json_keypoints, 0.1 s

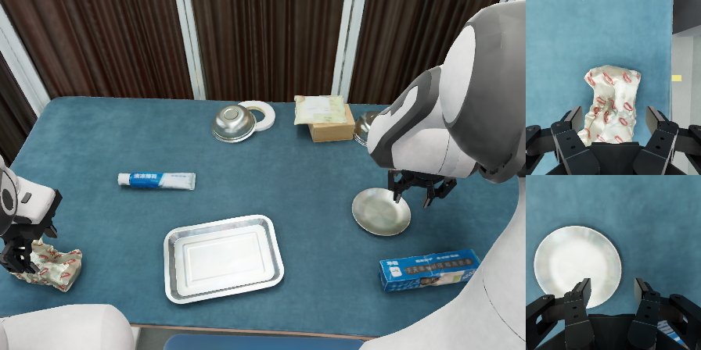R 439 -333 80, -1 -2 -100, -19 -98 2, 50. L 273 432 93, -1 0 -100, -100 9 1, 72. Camera -113 -39 819, 63 4 -77, 4 -100 -2
{"right": {"points": [440.0, -330.7, 199.9, 445.1, -298.3, 79.3, 432.2, -367.1, 80.6]}, "left": {"points": [274.1, 432.9, 213.5, 227.6, 436.4, 93.8, 318.9, 428.3, 93.2]}}

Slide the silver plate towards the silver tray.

{"right": {"points": [446.7, -332.8, 167.1, 452.6, -300.4, 46.5, 440.0, -369.4, 47.7]}, "left": {"points": [283.2, 406.4, 215.5, 247.6, 403.7, 95.7, 317.3, 409.5, 95.3]}}
